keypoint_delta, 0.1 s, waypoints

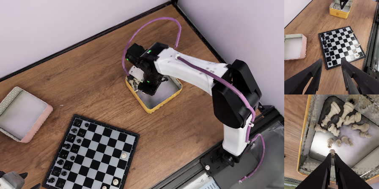R 44 701 281, 1 100 -1, 47 1 88, 7. L -295 547 -54, 38 75 55, 83 -1 -56, 43. Camera 750, 1 94 34, 100 -2 0

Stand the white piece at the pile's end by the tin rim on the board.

R491446472501500505496500496 L499501500504499498497499503
